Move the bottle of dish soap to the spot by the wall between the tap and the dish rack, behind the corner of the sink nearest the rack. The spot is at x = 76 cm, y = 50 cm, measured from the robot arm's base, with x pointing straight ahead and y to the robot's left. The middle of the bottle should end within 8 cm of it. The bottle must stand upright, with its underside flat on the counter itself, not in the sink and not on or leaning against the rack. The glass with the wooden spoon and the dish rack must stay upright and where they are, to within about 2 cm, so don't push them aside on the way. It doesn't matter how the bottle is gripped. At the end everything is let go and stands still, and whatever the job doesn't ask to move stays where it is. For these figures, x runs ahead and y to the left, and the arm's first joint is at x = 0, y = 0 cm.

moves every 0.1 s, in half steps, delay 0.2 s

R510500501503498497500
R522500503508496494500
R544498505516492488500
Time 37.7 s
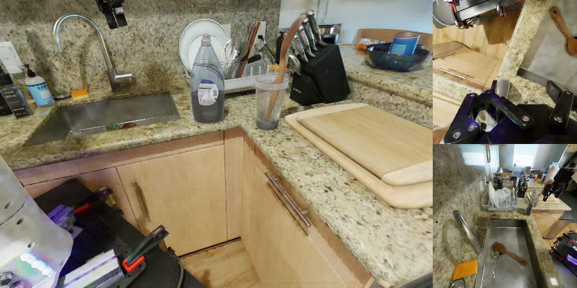C532 R436516409514599498439510579088e392438296

R566496503522488482500
R589494498528484475500
R602492495532480472500
R579492488523484478500
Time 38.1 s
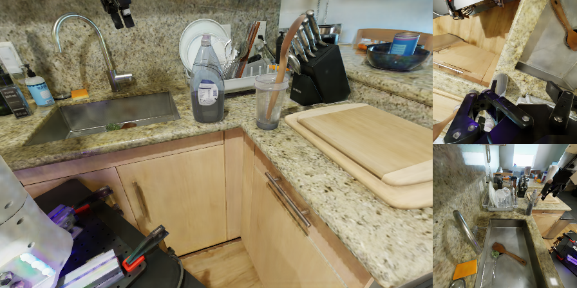C532 R443517412519598508437506578088e391439294

R579492488524484476500
R584490492529482473500
R567492493523486478500
R574494489524484476500
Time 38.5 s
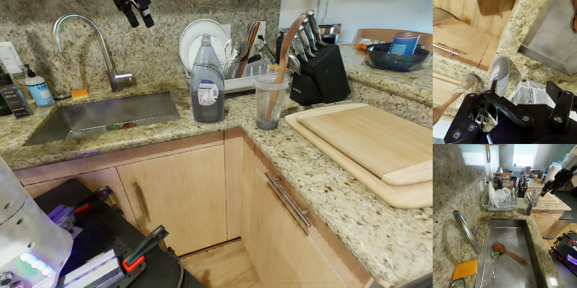C532 R455516414528593523432502573088e389440290

R581492493527482473500
R567492493522486477500
R568494489522486477500
R565492493520486477500
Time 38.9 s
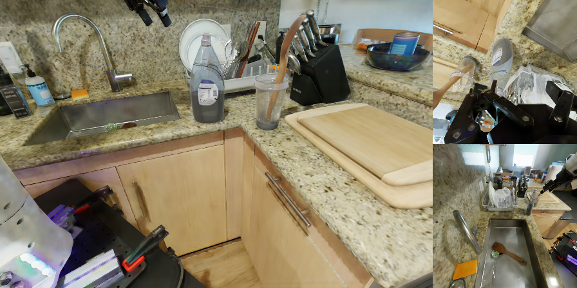C532 R466516414535586537428499569088e389441287

R564490495520486477500
R548492494513490483500
R543494496511490485500
R540494500510490486500
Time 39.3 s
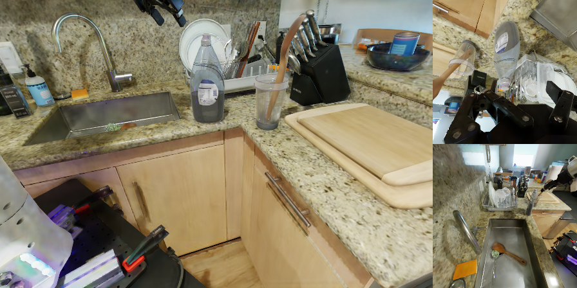C532 R474515414540578548424499565088e389440286

R539496502510490486500
R535498500510492488500
R529500502507492490500
R520498504505492491500
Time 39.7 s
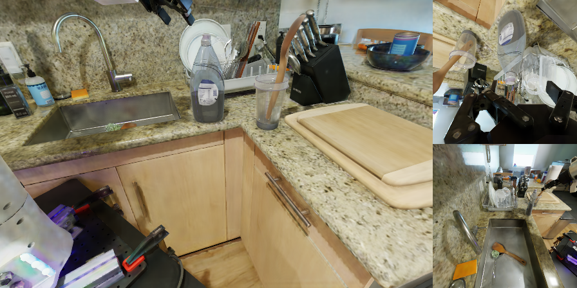C532 R479514414542573553423499563088e391440287

R517498505504492493500
R517498505505492491500
R519498506507492492500
R515500505504492493500
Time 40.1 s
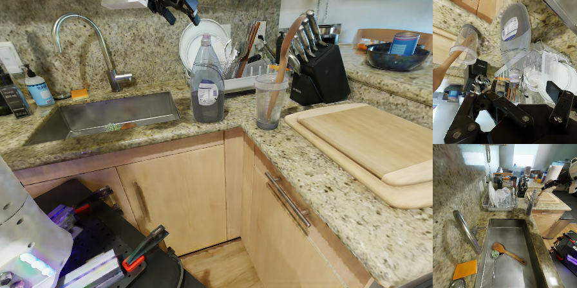C532 R482514414543571556422499562088e393440287

R509500505504494495500
R505498506501494496500
R500498506501494496500
R501496504501494496500
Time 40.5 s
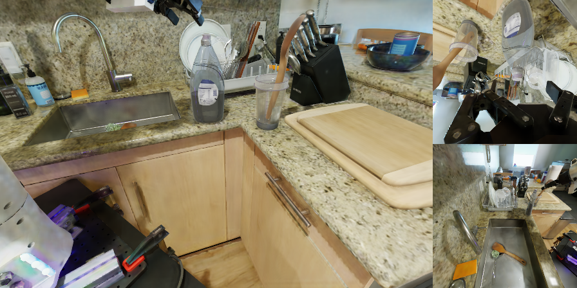C532 R484515414544569557421499561088e394439288

R501496504501494496500
hold
hold
hold
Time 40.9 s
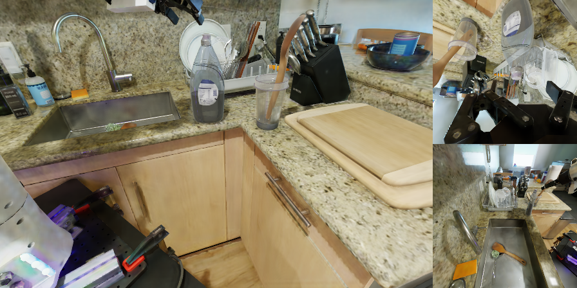C532 R484514414544568559420500560088e395439288

hold
hold
hold
R510514514502502499500
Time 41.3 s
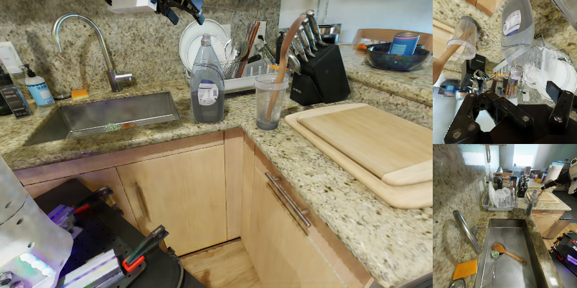C532 R484514415543568559419500559088e396439288

R518526529504500495500
R529542542506502494500
R535550548506502494500
R538550547507504496500
R535540544507504498500
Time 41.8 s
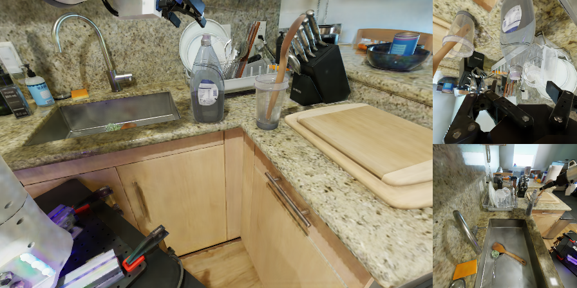C532 R486518419545564562418502558088e399438294

R531528541504504499500
R529516536504504501500
R526510533504506501500
R523506528504506501500
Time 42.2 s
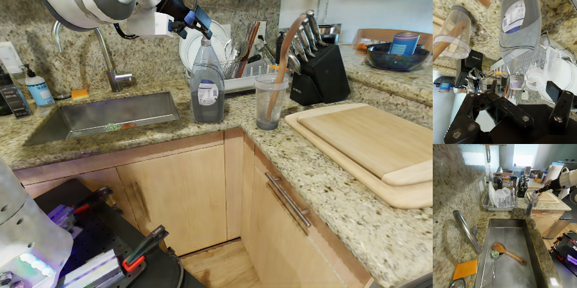C532 R489524423546563563418503557088e404436304

R522506525504506501500
R519504520503506503500
R519504518503506503500
R519504518503506503500
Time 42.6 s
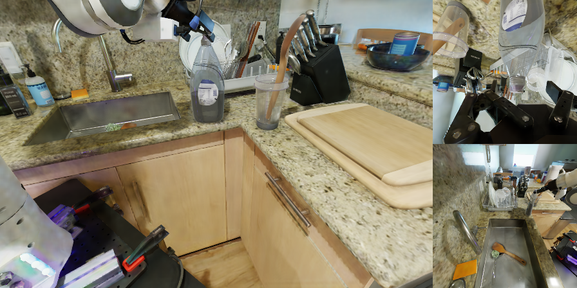C532 R491526426547562563418504557088e406436309

R518502518503506503500
R516500515503506505460
R513498512503506505460
R512496508503506503460
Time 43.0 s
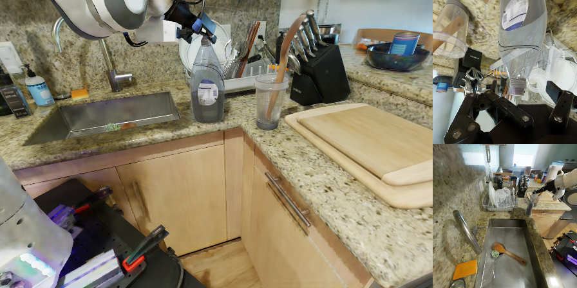C532 R492527428547562563418503557085e407437311

R512496508503506503460
R511494505503506503460
R511494505503506503460
R509496505503504503460
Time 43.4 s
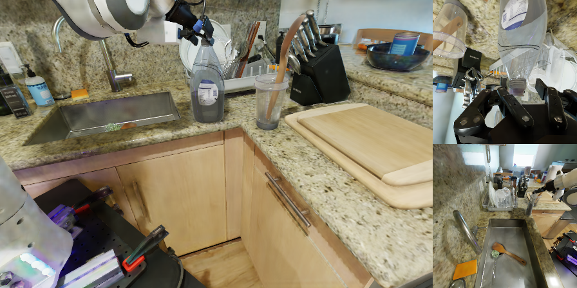C532 R492527428547562563418503557048e408437312

R507498504501504502461
R503500503501502502469
R499500502499502502469
R499500502499500502469
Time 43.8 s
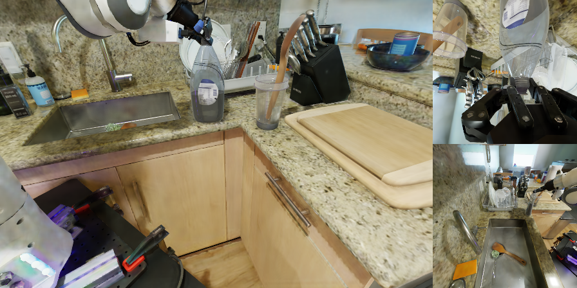C532 R493527429547561563419501559030e408437313

hold
hold
hold
hold
hold
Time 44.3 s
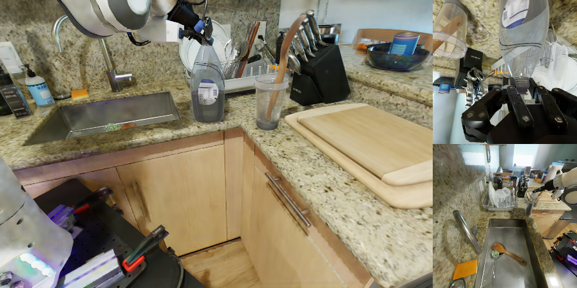C532 R494527429547562563420501560030e408437313

hold
hold
hold
R496486499
